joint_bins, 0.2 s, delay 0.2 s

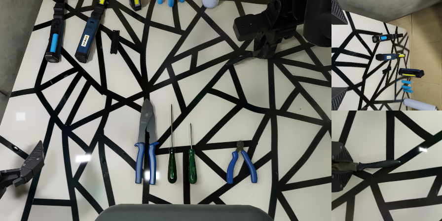R joints -97 -38 129 -75 -26 13 56, 534 -268 37, -1 -1 -100, 96 28 -2, 17. L joints 62 9 49 -155 30 36 -31, 270 338 171, 80 -22 -56, -27 -96 -1, 108. Camera 145 2 846, 25 1 -97, 0 -100 -1

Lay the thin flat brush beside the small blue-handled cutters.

128 128 128 128 128 128 128 0 128 128 128 128 128 128 128 255
